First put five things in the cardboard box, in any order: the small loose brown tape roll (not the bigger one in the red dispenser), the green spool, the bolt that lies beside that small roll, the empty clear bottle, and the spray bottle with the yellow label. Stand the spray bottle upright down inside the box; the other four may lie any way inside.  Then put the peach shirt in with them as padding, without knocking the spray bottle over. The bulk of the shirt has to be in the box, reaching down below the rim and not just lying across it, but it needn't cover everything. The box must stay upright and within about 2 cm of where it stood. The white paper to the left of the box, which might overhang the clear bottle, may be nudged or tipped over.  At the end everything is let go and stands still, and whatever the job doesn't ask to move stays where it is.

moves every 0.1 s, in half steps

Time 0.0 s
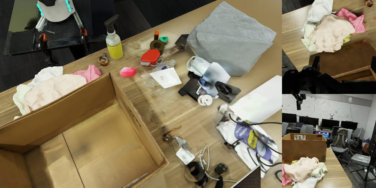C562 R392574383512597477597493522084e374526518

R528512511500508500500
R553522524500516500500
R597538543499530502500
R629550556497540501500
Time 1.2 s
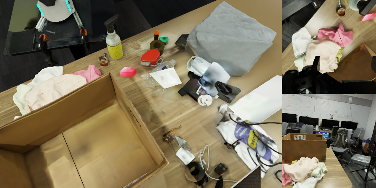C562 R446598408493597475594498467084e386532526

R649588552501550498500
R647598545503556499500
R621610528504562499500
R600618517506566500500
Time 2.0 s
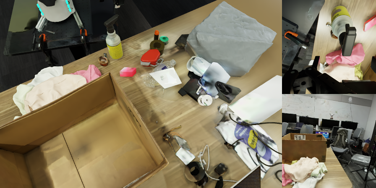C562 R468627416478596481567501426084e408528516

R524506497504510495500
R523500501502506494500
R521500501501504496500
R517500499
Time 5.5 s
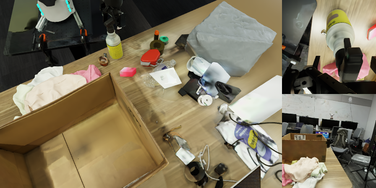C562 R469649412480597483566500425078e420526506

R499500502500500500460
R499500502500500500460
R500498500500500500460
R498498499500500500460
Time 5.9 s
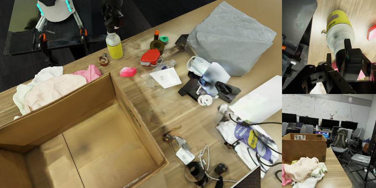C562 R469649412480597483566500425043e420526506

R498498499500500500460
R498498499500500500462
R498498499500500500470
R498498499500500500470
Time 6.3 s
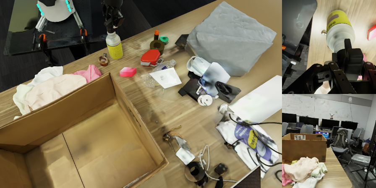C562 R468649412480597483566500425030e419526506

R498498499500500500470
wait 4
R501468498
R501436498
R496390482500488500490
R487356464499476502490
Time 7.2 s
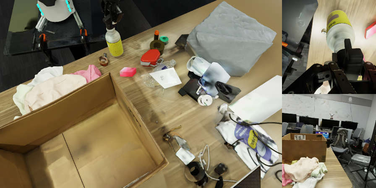C562 R468643412483597484567499426030e415525507

R470344427496470505490
R458344399496470507490
R446354377495472509490
R441362366497476509490
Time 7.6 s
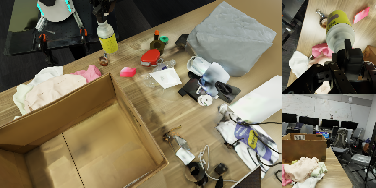C562 R462621397488597480579497438030e409522507

R439368360497478508490
R439372353499480508490
R441378349499482508490
R441380348502484507490
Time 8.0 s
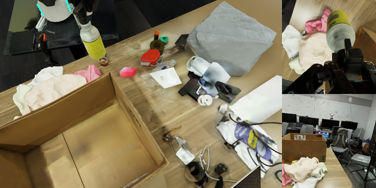C562 R453605377489597477585497447030e409518498

R442382346502486507490
R443382344503486505490
R443382342503484505490
R444380340503482505490
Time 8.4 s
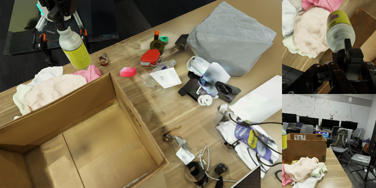C562 R443591355490597476589498454030e408513483

R442380339503480505490
R443380337503480503490
R439382334503478503490
R441384330502476501490
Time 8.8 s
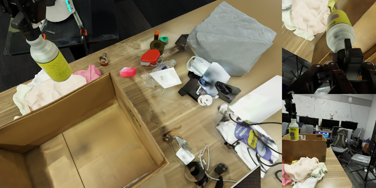C562 R433578332491596475593500464030e400510462

R440396326502474501490
R438404321501474498490
R435428316501470496490
R432448313501468496490
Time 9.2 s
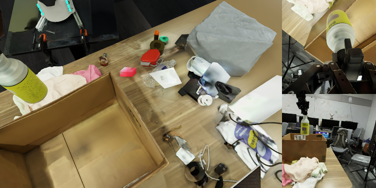C562 R424570308493596474598501479030e386514438

R434492320501464496490
R437530329501462496490
R447574356501464498490
R456600380498466499490
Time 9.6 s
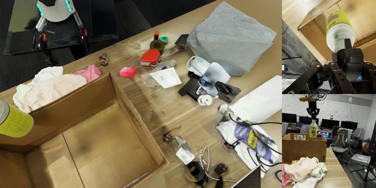C562 R415582286500597477600500500030e377527416

R468614407496468499490
R474620426492470499490
R479622444491474501490
R482626460488476504490
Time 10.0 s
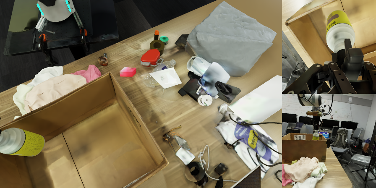C562 R413608278507598479599496516030e372537406

R484628473490478505490
R485628482490480505490
R484606484490484505490
R485584482488486504490
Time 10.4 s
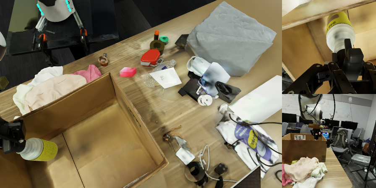C562 R413635277510598480596496527030e369544401

R485548480487490506490
R486520478487494506490
R487500477489498507490
R487492477489500507490
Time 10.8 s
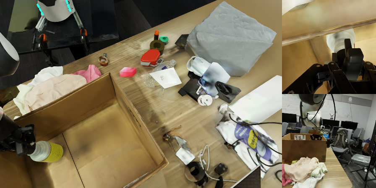C562 R413646278511597480595496531030e368548399

R485490476489500507490
R484500478490502505490
R482500479492502506490
R480500483492502506490
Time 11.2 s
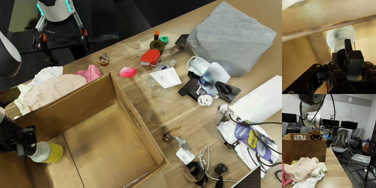C562 R413646277511597478595496531030e369549399

R480500485494502506490
R479500487494502506490
R479500487494502506490
R479500487494502506490
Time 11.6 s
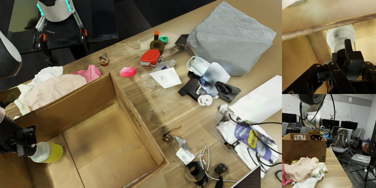C562 R414646276511597478595497531030e369549399

R479500487496502507490
R479500489496502505490
R479500489496502505490e525486502
R479500489496502505490e552474507
R478498490496502507490e577466509
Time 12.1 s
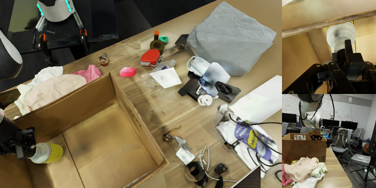C562 R413646275512596476595496531030e373547399

R480498497497502508490e591464511
R478498501499502508490e597468513
R478500503499502508490
R477500505498502506490
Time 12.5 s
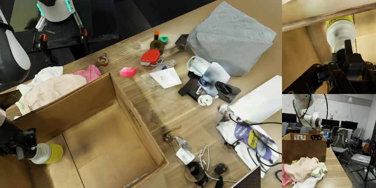C562 R414646274510597476595498531030e385544400

R475500504
R472500503
R473500506
R475500506
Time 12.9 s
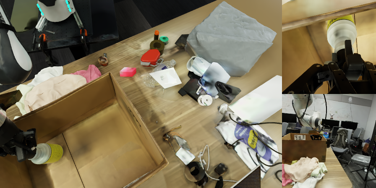C562 R414646274510597476595498530030e387544400

R477500507
R477500507
R491500514501500504530
R506500521501500504530
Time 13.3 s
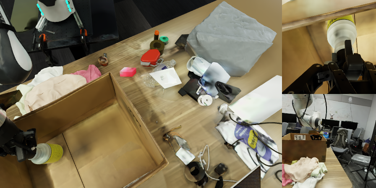C562 R414647275510597476595498531034e387544400

R506500521501500504530
R504492514499500504523
R494450511497502503515
R487412513495504503507
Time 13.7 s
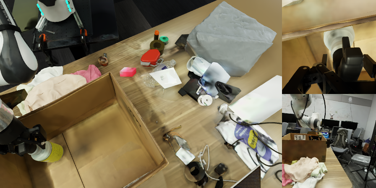C562 R416649277509597477595499532061e388543401

R485368533497506501500
R487338557503508503500
R506354609509512503500
R525380654512514502500
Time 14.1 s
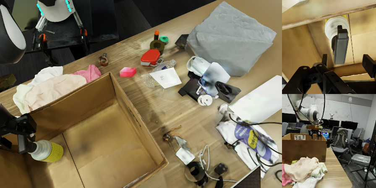C562 R415634279508597476595500531061e388535407

R542420689512514502500
R548446708512514502500
R547460714509512503500
R541464712506512502500
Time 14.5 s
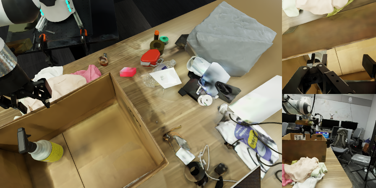C562 R425626307506598483597498526061e390520425

R538466707502512501500
R538468702499512502500
R539470699499510502500
R540472695499510502500
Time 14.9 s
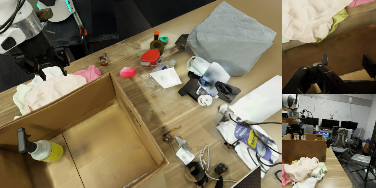C562 R432625332505599487597498524061e391512443

R539478692497510501500
R538482688497512501500
R537494685497514503500
R537504681499514504500
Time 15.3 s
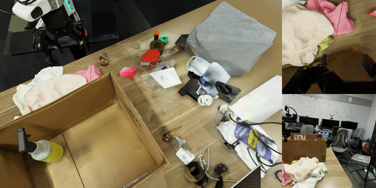C562 R442626363505599491598497520061e390508464

R537522675499514504500
R535536668499514504500
R530558656499514502500
R530576643499516502500
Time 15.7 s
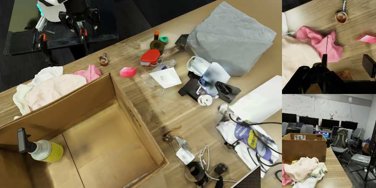C562 R449635390503600495599498516061e390508476

R525602622501516503500
R523620602501516503500
R522640579504514501500
R524658561506514500500
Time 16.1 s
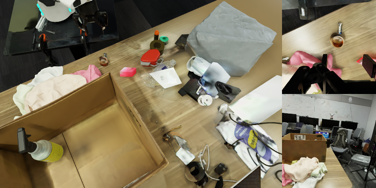C562 R451650405501600495599499510061e392508475

R521668537508512501500
R525674521511512497500
R527656509512512496500e557578247
R528644499510510495500e566590284
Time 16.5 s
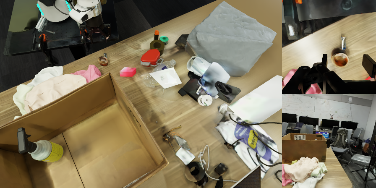C562 R451672411499600497600501507061e400512446

R523612495508510496500e559576343
R521578494507506498500e549558398
R523542489
R527512484
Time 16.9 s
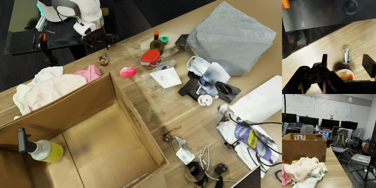C562 R451685413499600503600501504061e406520429

R523496480494502498500
R519490481492502497500
R516490482492502497500
R511490485
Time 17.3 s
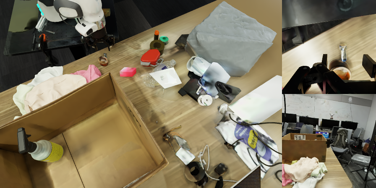C562 R454685411500600501600500504061e407521428

R508492490
R502494494
R499496497
R498496499
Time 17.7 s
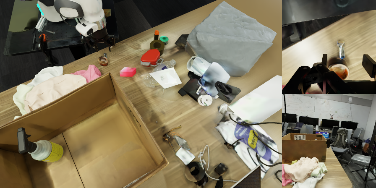C562 R454685410500600500600500503061e407521428

R497496501
R499496502
R497498501
R497498503
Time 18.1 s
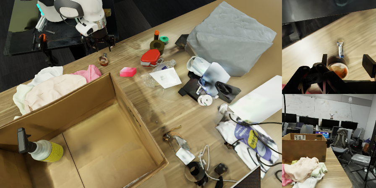C562 R455684410501600500600499503061e407521429

R497500503
R497500503
R497500503
R497500503
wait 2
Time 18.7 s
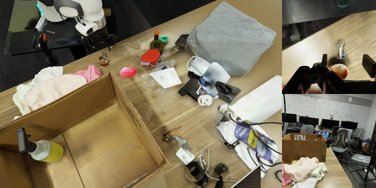C562 R454684411500600500600500503061e407521429

hold
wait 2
R500506500500500500480
R500512500500500500480
R502514501500500500482
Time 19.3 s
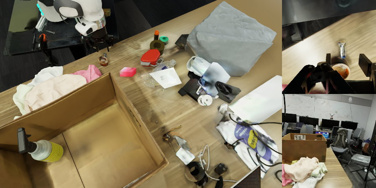C562 R454684410500600499600500503045e407521429

R504520499502500501491
R506524500
R508526501
R511530499
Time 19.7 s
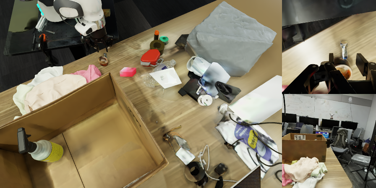C562 R453685411500600499600500503040e408521429

R513534498
R514534496
R514536496503502499500
R514538496
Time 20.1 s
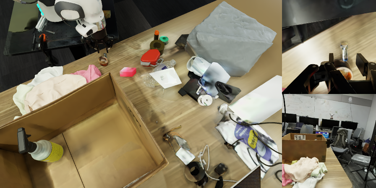C562 R453687411500600499600500502040e411523428

R512536496
R512536496
R512538496
R512536496
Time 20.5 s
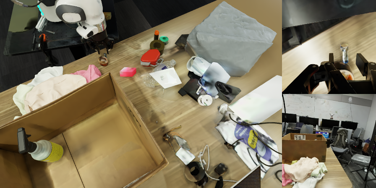C562 R453689411500600499600500502040e413524426

R510538495
R510538495
R509536497
R509538497
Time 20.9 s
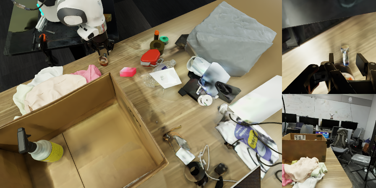C562 R454692411500600499600500501040e416527425

R509538497
R509536497
R508534496
R508532496
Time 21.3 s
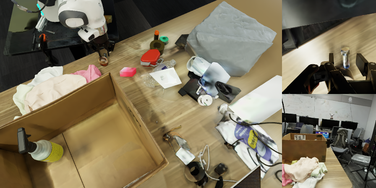C562 R454694411500600499600500501040e419528425

R508532494
R508532494
R508532496
R508532496
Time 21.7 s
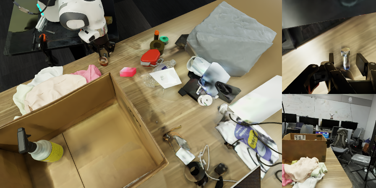C562 R454695411500600499600500501040e420530424

R505532497
R506532496
R506532496
R506530496
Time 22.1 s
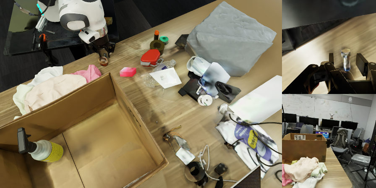C562 R454696411500600499600500501040e422531424

R500500500500500500500
hold
hold
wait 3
R497502501500500500460
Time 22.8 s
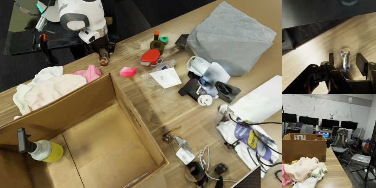C562 R454696411501600499600499501039e422530425

R497502501500500500460
R500502500500500500463
R498498499500500500471
R498498499500500500480
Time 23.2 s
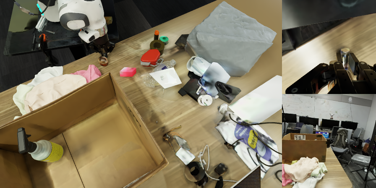C562 R454696411501600499600499501015e422530425

R496494499500500500486
R496494499500500500486
R496494499500500500486
R496496499
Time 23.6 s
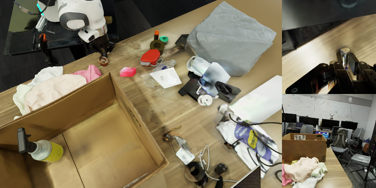C562 R454695411501600499600499501015e422530425

R497496497
R497498497
R497498497
hold
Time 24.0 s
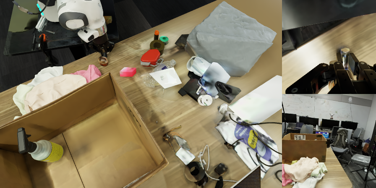C562 R454695411502600499600498500015e421529425

hold
hold
hold
hold
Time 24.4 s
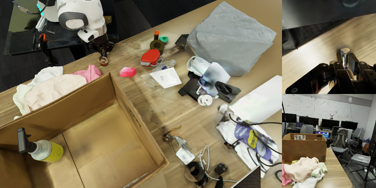C562 R454695411501600499600499501015e419529425

R500470500
R501440498
R499388496502498501490
R494348494
